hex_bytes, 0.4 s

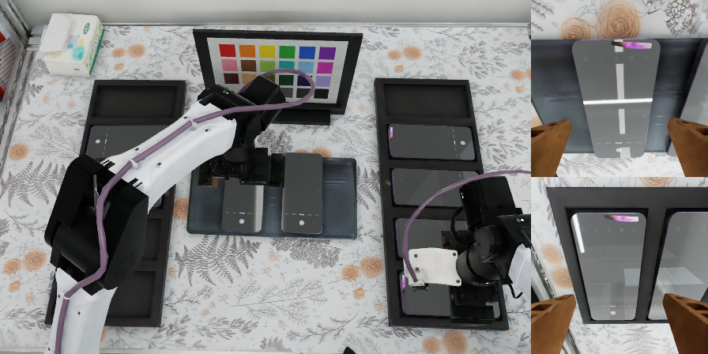R 295 799 178, 0 100 1, 4 -1 100, 88. L -57 817 370, 1 100 2, 100 -1 -4, 97. Camera 863, -2 91 42, 100 2 0

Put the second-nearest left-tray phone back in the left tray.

7F380280080080080018D7FB80A805800800800026
